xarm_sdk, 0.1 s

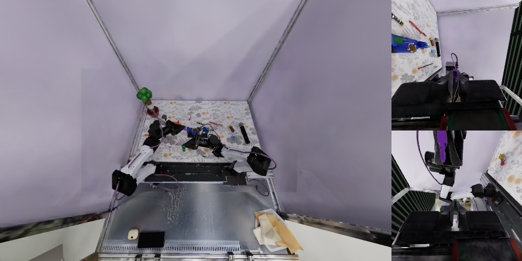R 123 70 265, 15 99 8, 8 7 -99, 9. L 248 90 289, 60 -80 -8, 0 -9 100, 9. Camera -175 -4 972, 50 0 -87, 1 -100 0
right.set_servo_cartesian([123.3, 69.7, 265.2, -85.2, -3.8, -8.8])
right.set_gripper_position(85)
left.set_servo_cartesian([247.7, 89.6, 289.0, 94.4, -3.0, 36.7])
left.set_gripper_position(86)

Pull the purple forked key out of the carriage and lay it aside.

right.set_servo_cartesian([142.9, 68.0, 273.7, -83.7, -3.9, -13.7])
right.set_gripper_position(0)
left.set_servo_cartesian([246.2, 88.8, 291.9, 93.9, -3.6, 36.2])
left.set_gripper_position(0)
